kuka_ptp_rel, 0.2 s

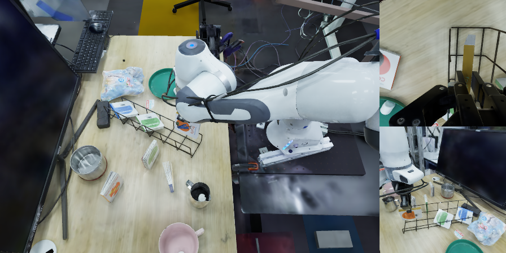R joints 111 45 -104 -154 57 126 -14, 384 7 167, 1 0 -100, 45 89 1, 16. Camera 367 506 972, 2 -50 -87, -100 -3 0

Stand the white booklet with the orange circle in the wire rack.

PTP_REL {A1 -0.34, A2 2.38, A3 2.38, A4 1.40, A5 -3.24, A6 -0.69, A7 3.87}
GRIP(0.2)
